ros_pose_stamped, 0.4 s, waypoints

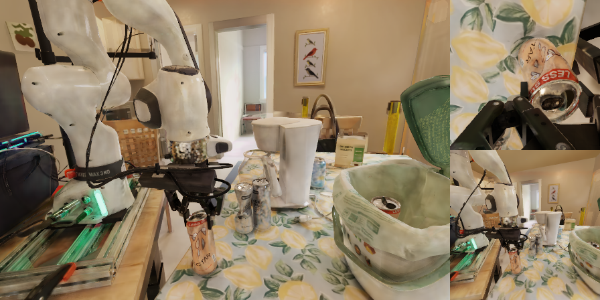R 259 -163 124, 2 9 -100, -93 36 1, 54. Camera 276 -625 426, 11 96 -27, 99 -13 -5
pose: {position: {x: 0.2593, y: -0.1632, z: 0.1240}, orientation: {x: -0.565, y: 0.824, z: 0.030, w: 0.035}}
gripper: {position: 0.0537}

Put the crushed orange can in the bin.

pose: {position: {x: 0.2573, y: -0.1629, z: 0.1380}, orientation: {x: -0.561, y: 0.826, z: 0.027, w: 0.034}}
gripper: {position: 0.0534}
